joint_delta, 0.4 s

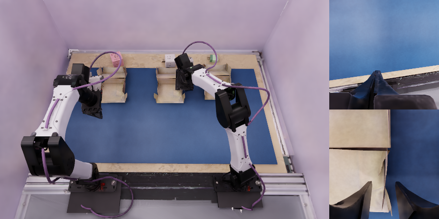R joints 26 128 101 -34 10 24, 469 -88 43, 49 6 -87, 0 -100 -6, 35. L joints 0 82 72 -69 10 -1, 252 275 159, 20 -17 -97, -1 -99 17, 0. Camera -163 6 959, 48 0 -88, 0 -100 0

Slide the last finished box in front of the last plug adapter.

R500490502477499501502 L500500500500500500540
